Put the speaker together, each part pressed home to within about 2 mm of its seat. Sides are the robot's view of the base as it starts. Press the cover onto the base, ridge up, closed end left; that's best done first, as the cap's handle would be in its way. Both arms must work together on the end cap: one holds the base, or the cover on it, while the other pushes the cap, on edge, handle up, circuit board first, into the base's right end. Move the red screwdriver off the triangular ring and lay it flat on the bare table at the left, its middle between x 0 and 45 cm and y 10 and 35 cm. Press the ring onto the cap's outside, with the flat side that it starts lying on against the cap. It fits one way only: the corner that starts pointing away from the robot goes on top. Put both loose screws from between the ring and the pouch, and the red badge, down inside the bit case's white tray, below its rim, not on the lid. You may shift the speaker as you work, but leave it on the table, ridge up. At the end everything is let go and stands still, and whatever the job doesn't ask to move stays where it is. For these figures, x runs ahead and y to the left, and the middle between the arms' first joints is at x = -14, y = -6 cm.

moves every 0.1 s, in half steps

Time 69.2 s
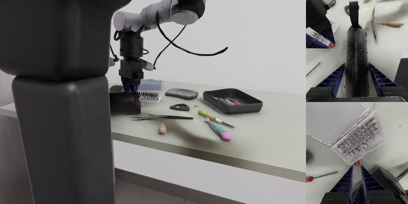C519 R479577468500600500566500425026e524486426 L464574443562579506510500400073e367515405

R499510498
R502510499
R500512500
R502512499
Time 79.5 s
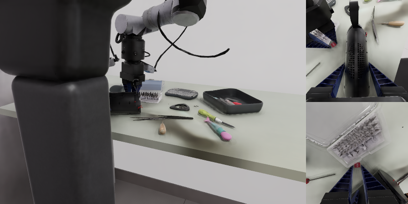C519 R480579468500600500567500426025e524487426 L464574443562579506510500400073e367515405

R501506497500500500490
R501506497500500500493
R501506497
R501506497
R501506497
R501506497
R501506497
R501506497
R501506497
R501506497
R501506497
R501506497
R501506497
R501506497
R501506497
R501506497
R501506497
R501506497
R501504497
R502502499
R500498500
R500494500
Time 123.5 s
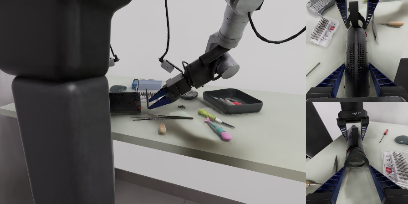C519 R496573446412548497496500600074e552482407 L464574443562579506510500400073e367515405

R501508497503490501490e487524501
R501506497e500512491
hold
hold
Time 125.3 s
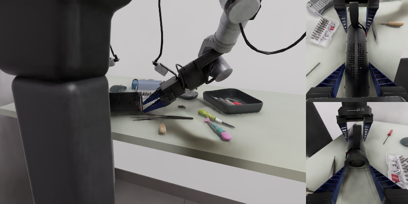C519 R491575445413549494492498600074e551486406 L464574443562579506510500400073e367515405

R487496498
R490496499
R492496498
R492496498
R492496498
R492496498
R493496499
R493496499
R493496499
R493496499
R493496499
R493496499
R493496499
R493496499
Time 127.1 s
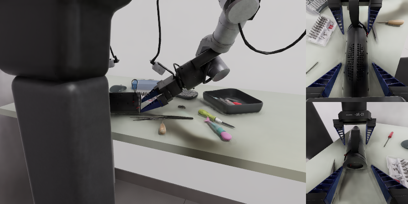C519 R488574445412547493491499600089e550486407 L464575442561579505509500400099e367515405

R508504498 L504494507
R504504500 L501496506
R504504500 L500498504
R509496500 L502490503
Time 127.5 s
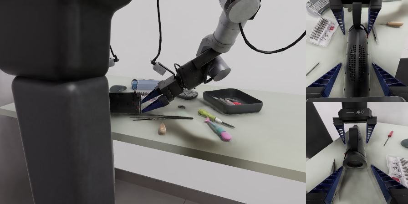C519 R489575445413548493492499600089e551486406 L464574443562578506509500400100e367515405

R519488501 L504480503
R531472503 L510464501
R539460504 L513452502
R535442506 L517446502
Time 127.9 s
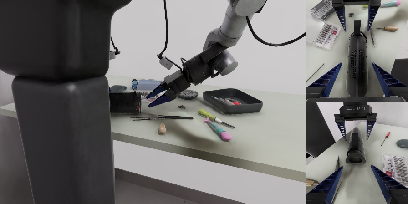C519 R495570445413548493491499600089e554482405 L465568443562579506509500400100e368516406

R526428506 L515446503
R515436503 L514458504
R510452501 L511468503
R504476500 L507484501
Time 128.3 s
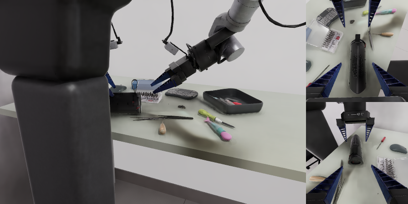C519 R499558446413548493491499600089e559473403 L468559443562578506509500400100e371518409

R503492501e503502494 L504494500
R499498498e502508495
hold
hold
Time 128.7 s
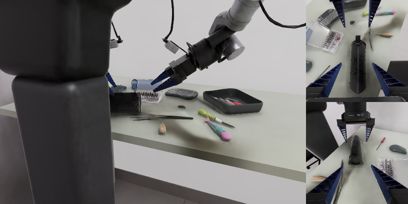C519 R499557446413548493491499600089e560473402 L468559443562578506509501400100e371518409

hold
hold
hold
hold
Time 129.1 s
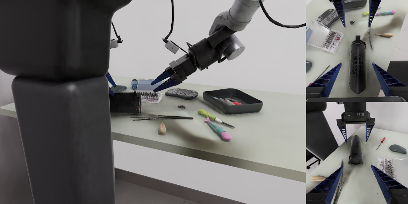C519 R499557446413548493491499600089e560473402 L468559443562578506509500400100e371518409

hold
hold
hold
hold
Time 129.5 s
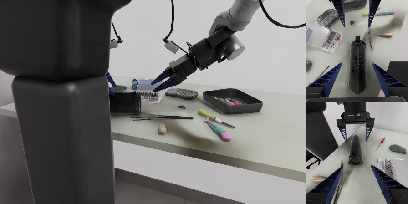C519 R499557446413548493491499600089e560473402 L468559443562578506509500400100e371518409

hold
hold
hold
hold
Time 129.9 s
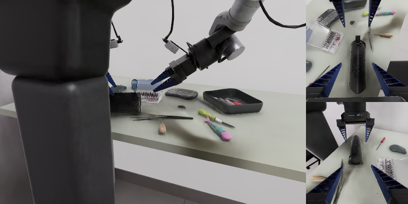C519 R499557446413548493491499600089e560473402 L468559443562578506509500400100e371518409

done
